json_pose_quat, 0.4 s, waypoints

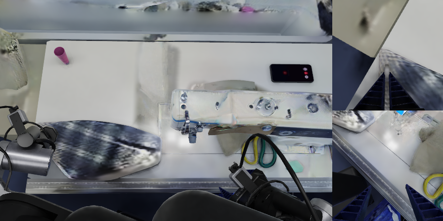R 248 -137 86, 25 53 -81, 90 -43 0, 70. L 184 481 17, 31 38 -87, 78 -63 0, 9. Camera 134 54 927, 29 7 -95, 34 -94 3
{"right": {"position": [0.248, -0.137, 0.086], "rotation": [0.165, -0.804, -0.510, -0.258], "gripper": 0.070}, "left": {"position": [0.184, 0.481, 0.017], "rotation": [0.108, -0.873, -0.416, -0.232], "gripper": 0.009}}

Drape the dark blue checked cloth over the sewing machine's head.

{"right": {"position": [0.225, -0.073, 0.085], "rotation": [0.189, -0.749, -0.588, -0.239], "gripper": 0.069}, "left": {"position": [0.277, 0.484, 0.023], "rotation": [0.073, -0.927, -0.274, -0.245], "gripper": 0.000}}
